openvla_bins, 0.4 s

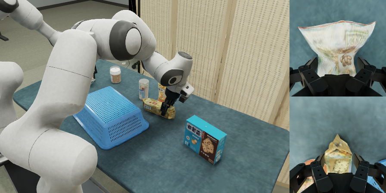R 113 71 1185, -18 75 63, -56 45 -70, 62. L -374 -111 1479, 0 83 55, -97 14 -22, 85. Camera 754, 0 -83 -55

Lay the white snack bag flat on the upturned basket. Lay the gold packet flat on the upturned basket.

128 129 129 127 128 128 119 128 128 129 127 127 128 236
